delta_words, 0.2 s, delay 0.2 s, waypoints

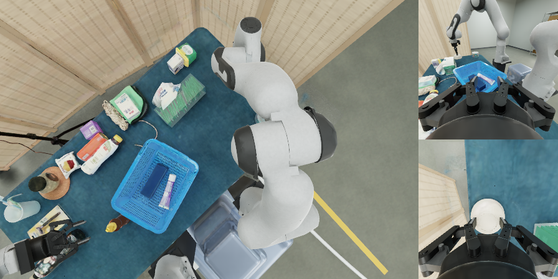R 135 948 434, 0 100 0, -72 0 -69, 59. L -448 763 -252, 89 34 30, 32 0 -95, 50. Camera 1016, 0 99 10, 100 0 0

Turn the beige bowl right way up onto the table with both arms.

R up 1 away 1 tipaway 0 L right 0 tipaway 0 open 1
